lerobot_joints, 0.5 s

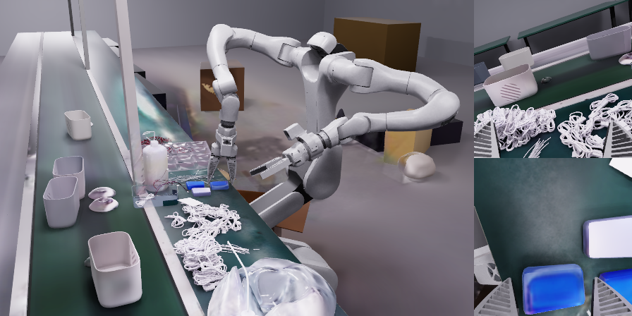R joints 25 -24 -128 -116 116 -57 -25, 381 -99 36, 10 -8 -99, 95 -27 12, 85. L joints 167 44 -24 -165 -26 20 34, 367 265 200, 93 1 -36, -10 -95 -30, 119. Camera 959 1686 819, -32 -88 -34, -94 34 0
{"right_j1.pos": 25.5, "right_j2.pos": -23.8, "right_j3.pos": -127.7, "right_j4.pos": -116.3, "right_j5.pos": 116.2, "right_j6.pos": -57.2, "right_j7.pos": -24.6, "right_grip.pos": 71, "left_j1.pos": 167.2, "left_j2.pos": 44.1, "left_j3.pos": -24.2, "left_j4.pos": -165.4, "left_j5.pos": -26.4, "left_j6.pos": 19.8, "left_j7.pos": 34.1, "left_grip.pos": 99}

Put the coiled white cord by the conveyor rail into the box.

{"right_j1.pos": 28.8, "right_j2.pos": -18.5, "right_j3.pos": -120.8, "right_j4.pos": -106.9, "right_j5.pos": 109.3, "right_j6.pos": -64.3, "right_j7.pos": -10.6, "right_grip.pos": 71, "left_j1.pos": 167.2, "left_j2.pos": 44.1, "left_j3.pos": -24.2, "left_j4.pos": -165.4, "left_j5.pos": -26.4, "left_j6.pos": 19.8, "left_j7.pos": 34.1, "left_grip.pos": 99}
